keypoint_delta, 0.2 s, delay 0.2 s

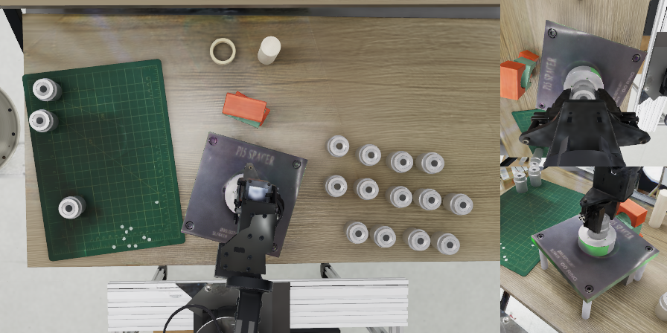R 32 724 -78, 0 100 0, 0 0 -100, 29. Camera 866, 5 100 -5, 100 -5 0

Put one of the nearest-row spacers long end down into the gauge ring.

R501511502498500464498499523
